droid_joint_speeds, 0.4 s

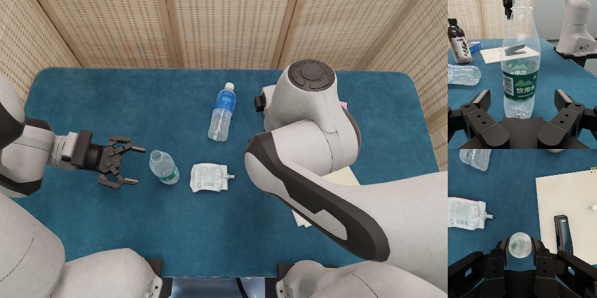R joints 26 -27 -5 -161 -2 134 -34, 325 -121 204, -1 1 -100, 21 -98 -1, 29. L joints 20 22 14 -143 -52 92 126, 305 236 111, -7 -96 -27, -100 8 0, 85. Camera 68 5 881, 36 -1 -93, 3 -100 2

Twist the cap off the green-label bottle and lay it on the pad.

[-0.53, 0.13, -0.33, -0.20, -0.23, 0.34, -0.11, 1.00, 0.07, 0.03, 0.05, 0.11, 0.10, -0.09, -0.02, 0.00]
